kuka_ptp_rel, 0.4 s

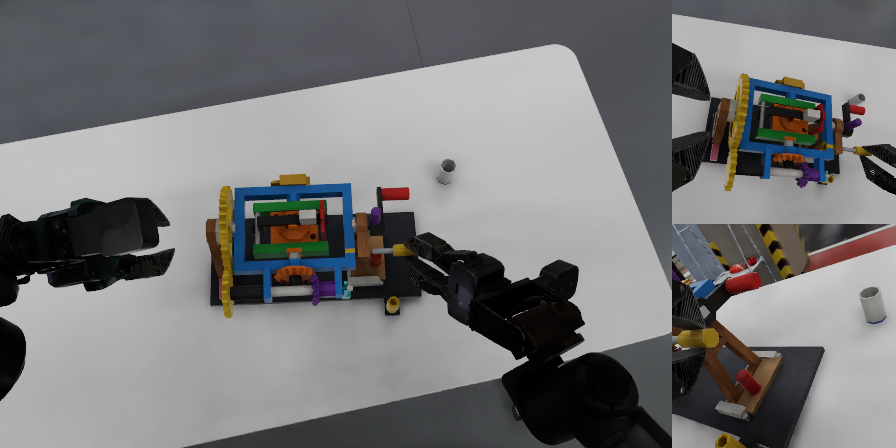R joints 12 -47 8 -130 -152 -20 -40, 455 -191 149, 67 43 -61, -70 11 -70, 16. L joints -78 60 -61 -128 25 60 -58, 472 127 316, 29 -45 -85, -95 -3 -31, 29. Camera 149 -28 1099, 36 -7 -93, -18 -98 0

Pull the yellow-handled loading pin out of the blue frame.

R: PTP_REL {A1 0.37, A2 0.27, A3 -0.74, A4 0.23, A5 0.07, A6 0.71, A7 -0.31}
R: GRIP(3.0)
L: GRIP(30.1)
